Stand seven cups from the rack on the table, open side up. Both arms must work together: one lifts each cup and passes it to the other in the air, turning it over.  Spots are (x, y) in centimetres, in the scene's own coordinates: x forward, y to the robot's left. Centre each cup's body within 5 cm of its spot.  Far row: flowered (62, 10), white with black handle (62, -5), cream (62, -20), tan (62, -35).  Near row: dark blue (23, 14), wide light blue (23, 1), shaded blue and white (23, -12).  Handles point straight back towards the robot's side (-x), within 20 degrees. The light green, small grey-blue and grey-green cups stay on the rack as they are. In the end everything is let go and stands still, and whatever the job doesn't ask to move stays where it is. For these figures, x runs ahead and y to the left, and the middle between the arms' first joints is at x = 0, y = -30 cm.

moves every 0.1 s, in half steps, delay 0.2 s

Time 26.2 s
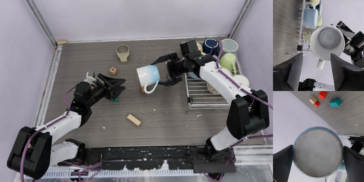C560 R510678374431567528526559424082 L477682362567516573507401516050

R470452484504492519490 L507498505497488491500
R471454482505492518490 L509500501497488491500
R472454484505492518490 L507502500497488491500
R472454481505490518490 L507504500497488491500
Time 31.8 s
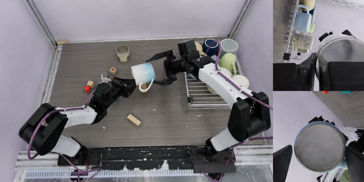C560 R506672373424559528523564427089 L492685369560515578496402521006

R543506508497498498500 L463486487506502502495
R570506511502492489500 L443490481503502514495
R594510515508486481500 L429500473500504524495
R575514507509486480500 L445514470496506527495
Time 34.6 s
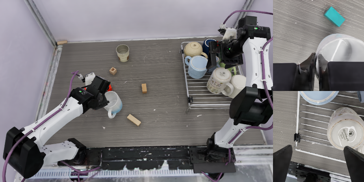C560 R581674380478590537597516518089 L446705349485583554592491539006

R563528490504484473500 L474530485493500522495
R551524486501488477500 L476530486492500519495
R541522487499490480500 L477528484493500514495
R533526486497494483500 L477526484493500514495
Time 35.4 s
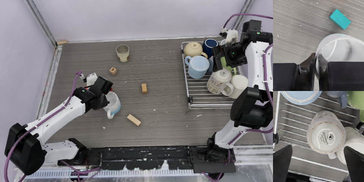C560 R588679381484590541596504529089 L445706349481582555592496539006

R527524485495498487500 L483516486493500510495
R525520481493500488500 L488510492495500507495
R524518480493500488500 L492504494
R522516479492500490500 L495502497
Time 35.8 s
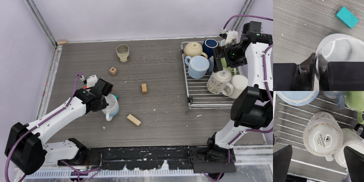C560 R589681382484590542595503530089 L443708348477582553592501538006

R522516479492500490500 L498500496
R522516479492500490500
R519514479494500491500
R513508485495500494500
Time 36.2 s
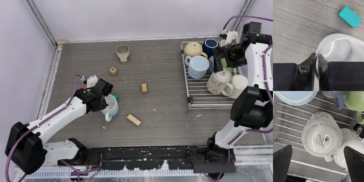C560 R590682381486590541596502529089 L442708347477582552592502538006

R506502492
hold
hold
R497500498
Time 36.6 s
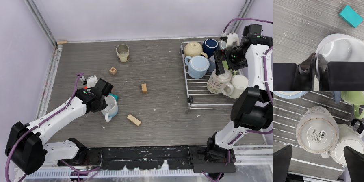C560 R592683379489591540596499530089 L442709347476582552592503538006

R497500498
hold
hold
hold
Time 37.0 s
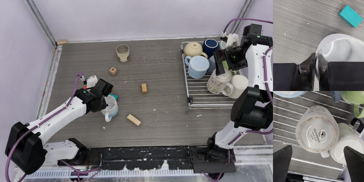C560 R592683379489591539596499530089 L442709347476582552592503538006

hold
R498498503
R498498503
R498498503
R498498503
R498498503
R499498504
R498498503
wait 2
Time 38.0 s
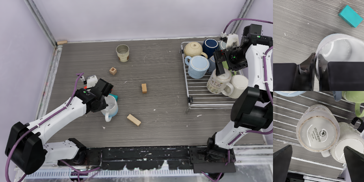C560 R592683379489592539596499530089 L442709347476582552592503538006

hold
R498512506 L500504500
R496522509 L500510500
R495542514 L499518497
R496560517 L501528496
R494578515 L499534494
R493580517 L499536494
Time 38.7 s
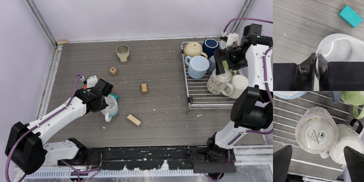C560 R592685380489591540596499529089 L442710347476582552592503538006

R492570519 L501530498
R493560517 L503524499
R497546515 L503518502
R498540511 L504516501
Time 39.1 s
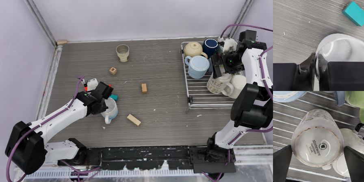C560 R592693381488591539596500529089 L441713346476583551592503538006

R497532508 L503514499
R497530505 L501514498
R498528503 L501512498
R497526501 L501512498
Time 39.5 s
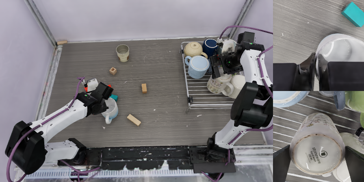C560 R592694382488591540596500529089 L442714346477582552592502538006

R497528501497500498460 L499512497500500500537
R497528501497500498460 L499510497499500502537
R498526499497500498460 L499508497499500502531
R500526500497500498460 L497508493
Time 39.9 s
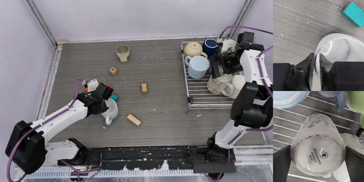C560 R592695382488591540596500529087 L442714347477582553592501538040

R498526499497500498460 L497508491
R498526499 L496506492
R498526499 L496504492
R499500497 L498490489
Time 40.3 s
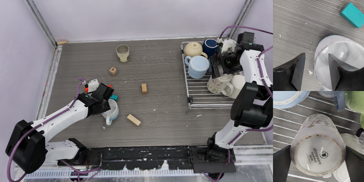C560 R592695383488591541596500529087 L442715347477582553592501538042

R501474496 L498476484
R497438491495500504490 L504446476501500496500
R493404486492502512490 L510414475505500489500
R472380474492504526490 L517394482514502473500
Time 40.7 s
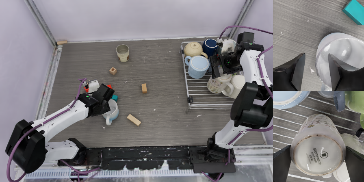C560 R591694382488591539596501529087 L442715344475583550593505538042

R451372462492506540490 L520394485519502462500
R421402453486508549490 L520416492514504459500
R405430452480508554490 L527430504512508457500
R407452459482508548490 L528442516509508462500
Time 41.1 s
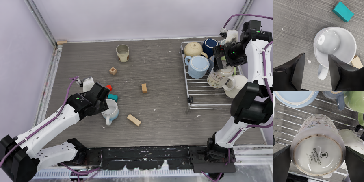C560 R587678382479590538595511528087 L444701342487579560592487536042

R402456477483508549490 L533446530511510462500
R391454493488508550490 L541442543515514460500
R394452503492506548490 L542436548521514459500
R391454511491508549490 L545430558525514456514
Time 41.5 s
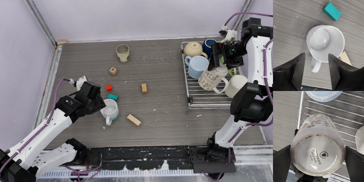C560 R577675379464588530593531521087 L445697344498580560589474538042

R391454515492508550490 L548428562528516456514
R398454518493508549490 L545430562528516459510
R395454526494508552490 L545432565528516459500
R395454533496508553490 L545434565529518457500
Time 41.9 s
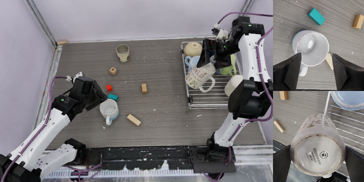C560 R564674381451583526587547515087 L448693350511575566583457536055

R403456533495508550490 L543440561527518460500
R398456537496508553490 L542440563528518459500
R396456538493508556490 L543444561529518457500
R403456536494506554490 L539448556527516460500
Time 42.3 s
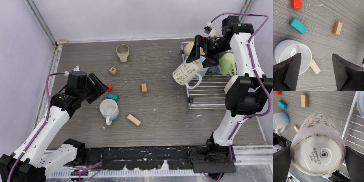C560 R552674386439575525579561509087 L452688359523566571575441530056

R400462536491506556490 L538446558528514459500
R399464538489504558490 L539438560530516455500
R406460535492504555490 L537440556531514458500
R404456538492502558490 L535438558531514458500
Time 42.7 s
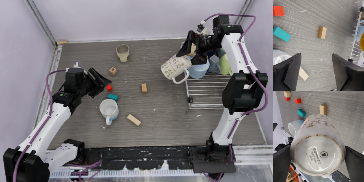C560 R541674393429565526568574502087 L455686366535556575565428524056

R404452541494502559490 L538432558532514457500
R411450538495502557490 L533432554533514459500
R410450540495500557490 L529432556534514458500
R409446542495500560490 L529428556535514456500
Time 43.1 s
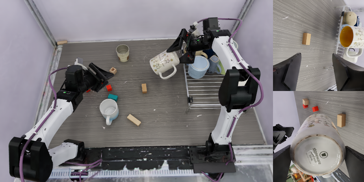C560 R529676400420553528553584493087 L459684375544544578552417518056

R420442540499498555490 L527428550534514460500
R418440539499496555490 L528426551535514459500
R417438540502496554490 L528422551537514457500
R430436532503494548490 L523424545536514462500
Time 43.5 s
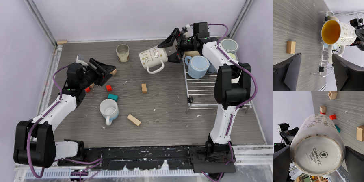C560 R518679407413539530536592485087 L462681383551531581537408512056

R433438520505494542490 L523424547537514460500
R442436511507492536490 L522416549541514458500
R459434503510492528490 L519418540538512465500
R473436496513492521490 L518414537538512465500
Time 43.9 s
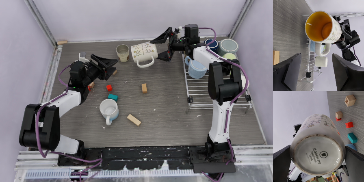C560 R508679414409526532520596480087 L465680392556516582520402505056

R488440492513492516490 L519398532540512469500
R497444491514492512490 L521394534542512470500
R498448489514492512490 L521408526539512475500
R496452488513492509490 L517420514534510482500
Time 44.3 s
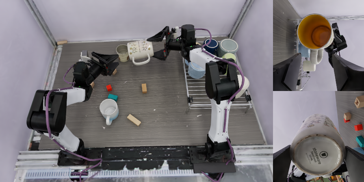C560 R505677415408521532515597480087 L467677399556502583505400499056

R498456489512492508490 L519426508531510487500
R500464490508494506490 L520430506530510489500
R500470493508496503490 L520432509527510489500
R502474497506500502490 L519438511526508491500
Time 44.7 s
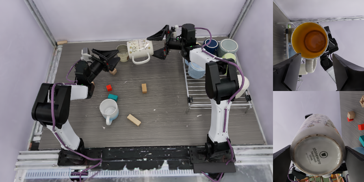C560 R505675414406517529512598483087 L468674401557493582498400494056

R501478498 L519442511523508491500
R502480501 L516442508524506492500
R502482501 L512446503522506496500
R502486501 L507450500521506497500
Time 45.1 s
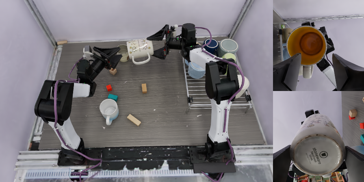C560 R505673413405516528511598484087 L470672404558489581493401491056

R501492503 L507450497520506499500
R499500504 L507452497520506499500
R501504506 L507452497520506499500
R501506506 L507458497517504500500
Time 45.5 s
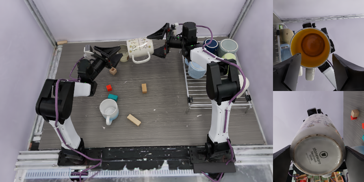C560 R505671413405515529511598486087 L471671404558487580492401490056

R501506506 L505474496512504501500
R501506506 L503492495504504501500
R499504504 L503500495
R499504504 L502502497
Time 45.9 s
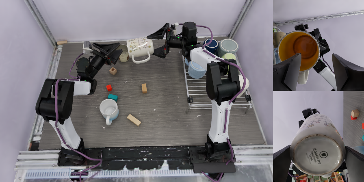C560 R505671413405515529511598486087 L471666404558481579491402482056

R501504503
R499504502
hold
hold
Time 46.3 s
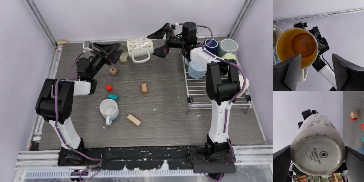C560 R505671413406515530511598486087 L471665404559480578491402482056

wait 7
L508502506
L519500511
L534496521
L546492529
L547496537
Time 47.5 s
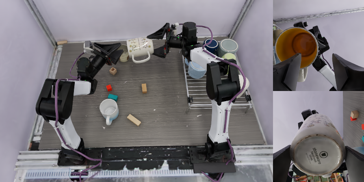C560 R505671413406515530511598485087 L474665404561480577491402482056

L543502539498496499500
L533504537497494501500
L526508532497494501500
L516506523497494501500
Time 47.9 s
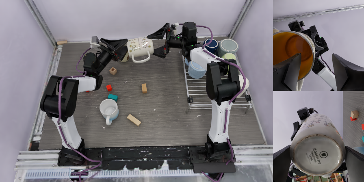C560 R505671413406515530511598485087 L482663408562479576490402481056

L509504518499494502500
L505506513
L502508511
L500508510500496500460
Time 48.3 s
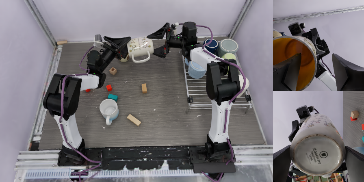C560 R505671413406515530511598486087 L484663410561480577490402482056

L502508508500496500460
L502506508500496500460
L501502506502498501482
L501496503502498501490
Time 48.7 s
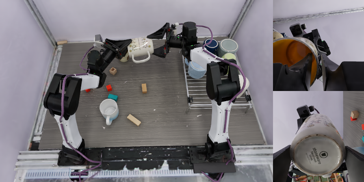C560 R505671413406515530511598486087 L484664411560481577491402483011

L502500501502498501494
L502500501502498501494
L502500501502498501494
R500502500500498500514
hold
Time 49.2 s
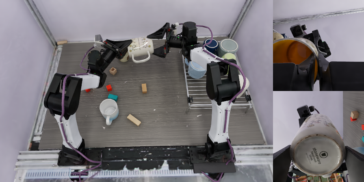C560 R505671413406515530511598486087 L484664411560481577491402483007

hold
hold
R501500496
R501500496
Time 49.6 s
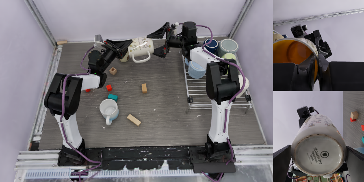C560 R505671414406515530511598486089 L484664412559481578492402482007

R523500499 L479500498500502500494
R542500502499500497500 L460502499499502502494
R566506509502504487500 L432508504497500515494
R584512516504508476500 L409512513494500527494
R579508522506512477500 L413508514495498525494
R580512525508518467500 L413496514495498533494
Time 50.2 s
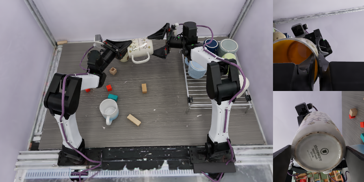C560 R508672413406518528515598485090 L480667413561486578497401484007

R568528515505520457500 L429462508505504535494
R566536516503524446500 L435440507509510540494
R572536518505528440500 L430428510514512543494
R580538518504530437500 L415432515513510545494
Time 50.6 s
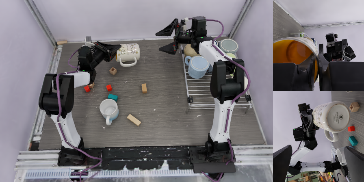C560 R517671418411528535526596490090 L467679418558509581518402497007

R591544519503532435500 L412448515509508547494
R597546520502532433500 L417462511505510549494
R599544519502532433500 L423474510501510549494
R600542517502532433500 L424486511498512549494
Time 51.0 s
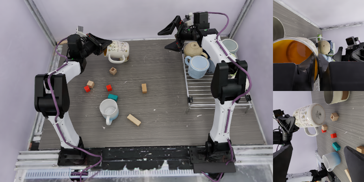C560 R524673422424546546548588491090 L453677425554523581543410497007

R602544517502532433500 L422502515495510550494
R605544516501532431500 L417516516491508549494
R607538517503532432500 L412522515491504549494
R608536516501532431500 L408518517491502549494
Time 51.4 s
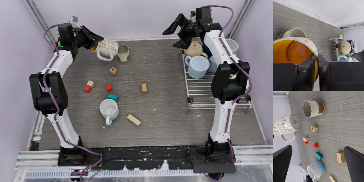C560 R532675426443560556567574488090 L442678429548539579565424498007

R606540514501530431500 L407512519495502550494
R607540513500530430500 L406508521495500550494
R609544514499532431500 L406508521497500551494
R606546512497532430500 L406510521495500550494
